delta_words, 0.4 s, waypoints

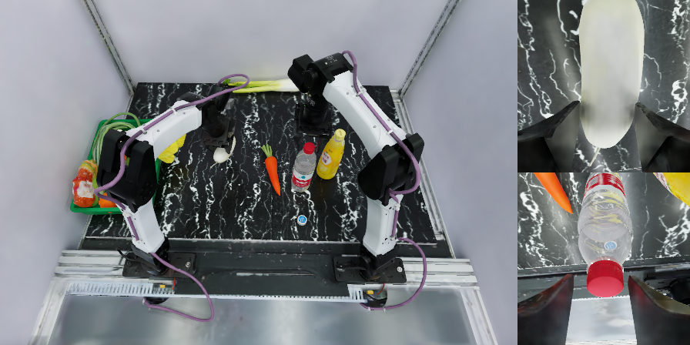R 139 658 488, 1 100 9, 99 0 -13, 49. L -122 759 554, 12 93 35, 98 -5 -21, 46. Camera 884, 0 85 52, 100 0 0

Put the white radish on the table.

R right 2 up 2 near 4 tipright 1 open 1 L right 42 down 19 away 58 tipaway 7 ccw 1 close 46
